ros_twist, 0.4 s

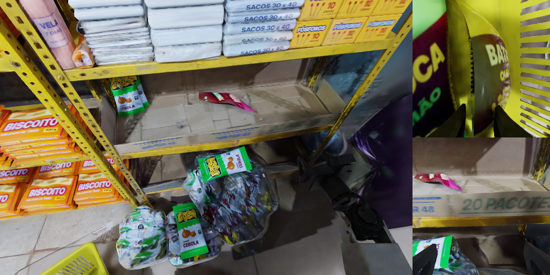R 495 -273 638, 97 17 -17, 18 -98 0, 84. L 115 536 61, 45 -31 -84, 47 -71 52, 26. Base. Camera 164 59 1182, 60 0 -80, 0 -100 0

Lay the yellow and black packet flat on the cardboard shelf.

right_twist: {linear: {x: 0.000, y: 0.000, z: 0.000}, angular: {x: 0.00, y: 0.00, z: 0.00}}
right_gripper: {position: 0.084}
left_twist: {linear: {x: -0.013, y: -0.010, z: 0.074}, angular: {x: 0.02, y: 0.04, z: 0.00}}
left_gripper: {position: 0.022}
cmd_vel: {linear: {x: 0.000, y: 0.000}, angular: {z: 0.000}}
